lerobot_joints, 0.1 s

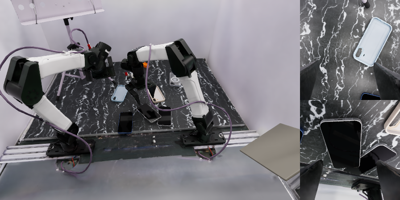R joints 47 119 97 -71 2 17, 239 -46 73, -1 -7 -100, 50 -87 6, 85. L joints -35 74 59 -35 -32 -37, 308 174 177, 75 12 -66, 21 -98 6, 85. Camera -503 -10 719, 75 -6 -66, -9 -100 0
{"right_j1.pos": 47.2, "right_j2.pos": 119.1, "right_j3.pos": 96.8, "right_j4.pos": -70.6, "right_j5.pos": 2.2, "right_j6.pos": 17.1, "right_grip.pos": 100, "left_j1.pos": -35.2, "left_j2.pos": 74.1, "left_j3.pos": 59.3, "left_j4.pos": -35.1, "left_j5.pos": -32.0, "left_j6.pos": -36.8, "left_grip.pos": 100}

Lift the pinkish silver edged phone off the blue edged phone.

{"right_j1.pos": 48.0, "right_j2.pos": 121.1, "right_j3.pos": 97.2, "right_j4.pos": -71.8, "right_j5.pos": 1.3, "right_j6.pos": 16.0, "right_grip.pos": 100, "left_j1.pos": -35.2, "left_j2.pos": 74.1, "left_j3.pos": 59.3, "left_j4.pos": -35.1, "left_j5.pos": -32.0, "left_j6.pos": -36.8, "left_grip.pos": 100}
